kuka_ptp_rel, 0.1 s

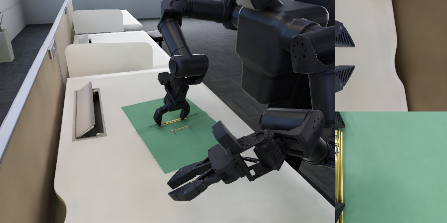R joints -103 -4 126 -101 95 -76 -4, 338 -123 -5, 5 -33 -94, -99 -14 0, 108. L joints 5 22 24 -135 1 70 -40, 487 353 124, 80 -19 -56, -25 -97 -3, 31. Camera 639 757 609, -27 -82 -51, -95 31 0

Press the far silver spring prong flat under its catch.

R: PTP_REL {A1 -0.31, A2 -1.52, A3 -0.34, A4 -1.56, A5 -0.14, A6 0.76, A7 0.79}
R: GRIP(107.7)
L: GRIP(29.7)
